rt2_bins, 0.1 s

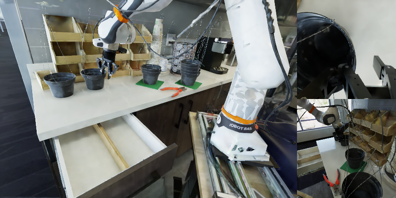R 648 -263 95, 20 -3 -98, -97 16 -20, 40. Camera 282 511 396, 11 -88 -47, -98 -17 9

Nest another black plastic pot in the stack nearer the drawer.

0 128 128 128 128 128 128 149
